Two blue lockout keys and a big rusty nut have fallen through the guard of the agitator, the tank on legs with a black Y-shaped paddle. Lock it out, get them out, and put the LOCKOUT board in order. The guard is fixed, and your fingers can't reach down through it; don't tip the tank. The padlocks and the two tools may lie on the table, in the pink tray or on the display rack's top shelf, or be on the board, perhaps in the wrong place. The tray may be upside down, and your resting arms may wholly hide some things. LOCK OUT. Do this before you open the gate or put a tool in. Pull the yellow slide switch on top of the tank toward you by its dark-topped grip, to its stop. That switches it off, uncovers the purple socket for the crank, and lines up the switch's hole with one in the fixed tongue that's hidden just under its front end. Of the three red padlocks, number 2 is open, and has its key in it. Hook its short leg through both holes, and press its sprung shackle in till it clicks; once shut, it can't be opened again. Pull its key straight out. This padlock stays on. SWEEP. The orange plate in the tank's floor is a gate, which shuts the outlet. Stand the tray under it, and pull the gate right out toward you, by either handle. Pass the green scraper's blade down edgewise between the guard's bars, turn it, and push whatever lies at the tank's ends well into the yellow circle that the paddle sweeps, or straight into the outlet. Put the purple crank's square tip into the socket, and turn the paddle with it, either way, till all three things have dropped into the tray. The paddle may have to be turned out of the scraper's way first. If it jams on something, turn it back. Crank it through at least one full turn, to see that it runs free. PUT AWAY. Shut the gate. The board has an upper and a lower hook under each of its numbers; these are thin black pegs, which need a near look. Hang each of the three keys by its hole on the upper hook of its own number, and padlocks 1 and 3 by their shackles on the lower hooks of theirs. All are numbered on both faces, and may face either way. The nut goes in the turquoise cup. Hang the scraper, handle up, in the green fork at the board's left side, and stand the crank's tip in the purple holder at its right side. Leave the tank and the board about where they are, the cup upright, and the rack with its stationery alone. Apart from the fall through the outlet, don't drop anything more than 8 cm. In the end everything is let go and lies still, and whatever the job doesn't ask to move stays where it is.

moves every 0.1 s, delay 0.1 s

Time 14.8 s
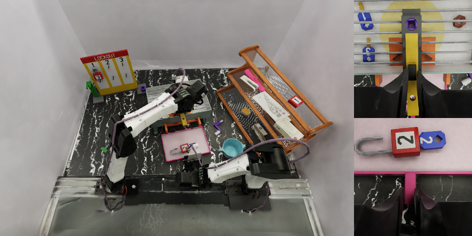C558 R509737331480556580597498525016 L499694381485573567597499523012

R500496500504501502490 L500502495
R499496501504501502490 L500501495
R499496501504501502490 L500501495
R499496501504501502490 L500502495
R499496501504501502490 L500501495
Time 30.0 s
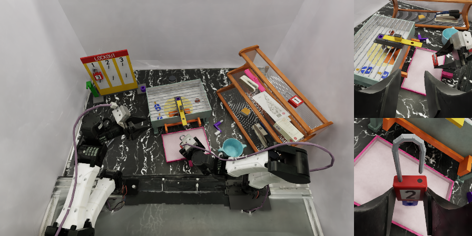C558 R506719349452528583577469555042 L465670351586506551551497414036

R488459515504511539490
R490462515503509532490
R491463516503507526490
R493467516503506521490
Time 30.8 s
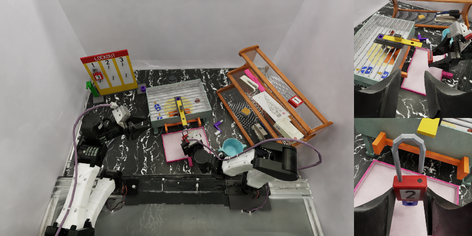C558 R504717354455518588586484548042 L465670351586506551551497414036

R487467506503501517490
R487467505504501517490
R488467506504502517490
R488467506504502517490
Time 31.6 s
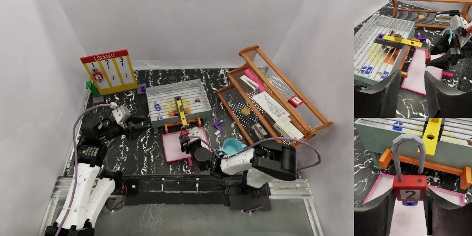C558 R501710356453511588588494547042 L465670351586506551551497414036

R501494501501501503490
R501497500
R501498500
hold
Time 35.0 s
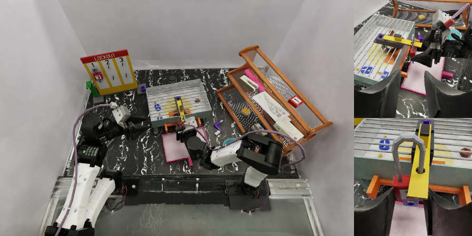C558 R498709369465509593593496535042 L465670351586506551551497414036

R498502505
R498502505
R498502504
R499501502
hold
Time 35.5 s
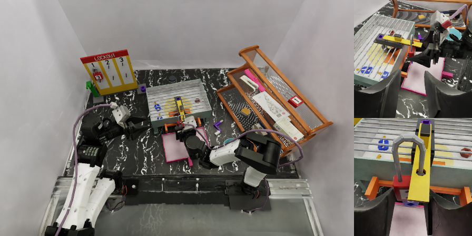C558 R497709370466509594594495535042 L465670351586506551551497414036

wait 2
R500500501
hold
R501503501499500499490
R501506500
R501508500499500498490
R501510499498500497490
R501511499498500497490
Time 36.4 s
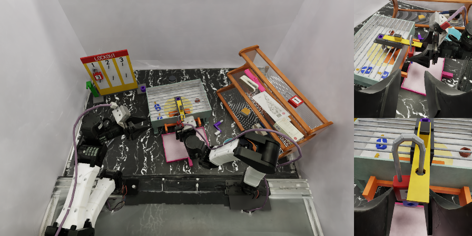C558 R498711371467510594594494534042 L465670351586506551551497414036

R501509499
R501508499
R501506499
R501503499
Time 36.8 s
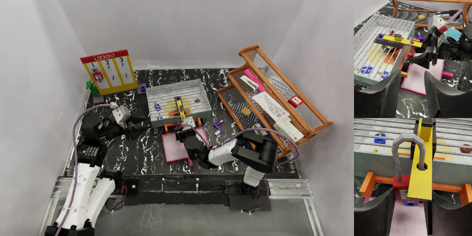C558 R498713371467512594594492534042 L465670351586506551551497414036

R501502499
R501502499
R501502499
R501502499
R501502499
R501502499
R501502499
R501502499
R501502499
R501502499
R501502499
R501502499
R501502499
R501502499
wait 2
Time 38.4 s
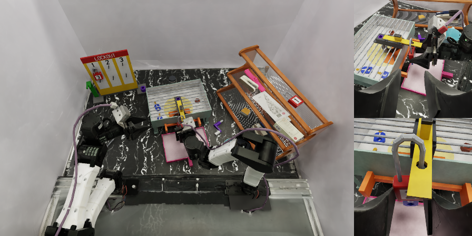C558 R498713371467512594594492534042 L465670351586506551551497414036

hold
hold
L511503510500500500464
L521506521500500500464
L525508527500500501475
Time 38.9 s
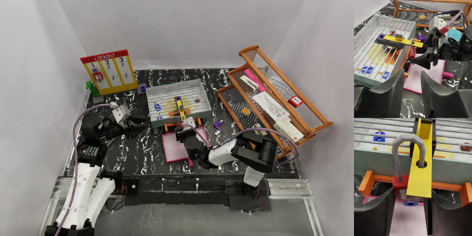C558 R498713371467512594594492534042 L467670353586506550550498414000

L530511530
L529510529502496500500
L529507524504496499500
L520503517504496498500
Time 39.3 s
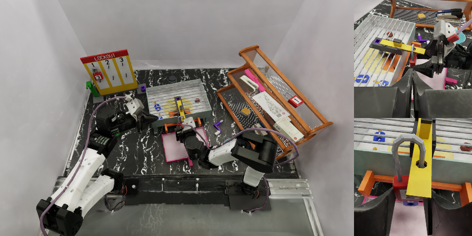C558 R498713371467512594594492534042 L478674360587510548549496413000

L516504514503496498500
L514502509504497498500
L517503506503499499500
L516506504
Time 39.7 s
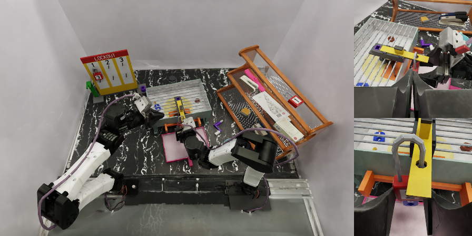C558 R498713371467512594594492534042 L482676364586508550551497414000

L513506504
L511504503
L510503502
L510504502
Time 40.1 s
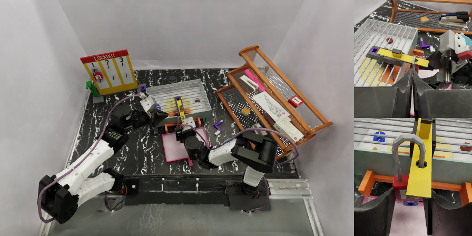C558 R498713371467512594594492534042 L486677365586509551551497414000

L510504501
L508504501
L506503499
L504502498
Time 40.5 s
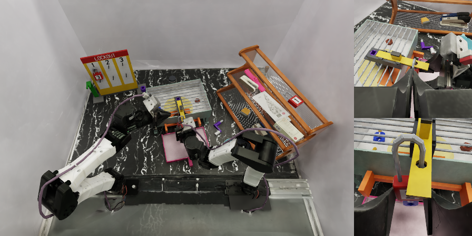C558 R498713371467512594594492534042 L488678366585509551552497414000

L503502498
L502502497
L502503497
L502503497
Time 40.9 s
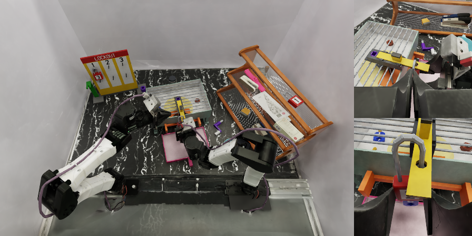C558 R498713371467512594594492534042 L488677367585508552552497415000

L502503497
L501501498
hold
hold
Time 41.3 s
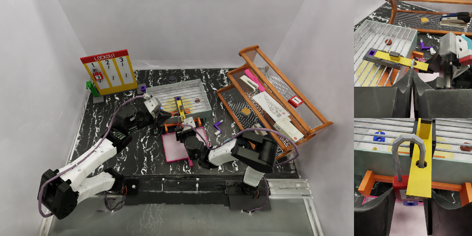C558 R498713371467512594594492534042 L489678366586508551551497414000

hold
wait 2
L510506508
L521512517500500499500
L529517523
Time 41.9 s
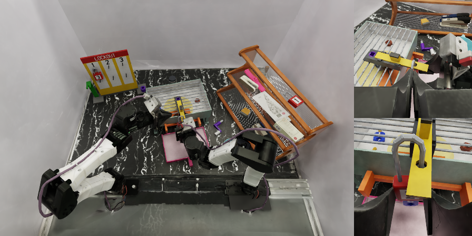C558 R498713371467512594594492534042 L490679367586507551551498414000

L522513519
L520505515
L519491511505498496500
L522492510505499497500
